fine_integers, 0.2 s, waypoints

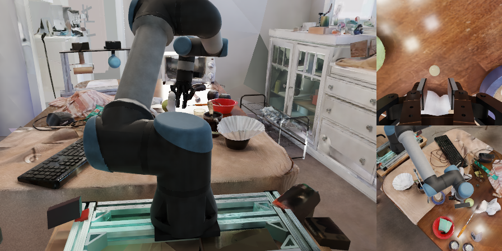R 761 -65 59, -18 15 -97, -63 -77 0, 26. Camera -559 56 440, 93 -11 -34, -12 -99 0
76132,-6546,5932,-28632,10245,3447,2608

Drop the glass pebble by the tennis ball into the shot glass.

76306,-5985,5300,-28558,10380,3565,2636
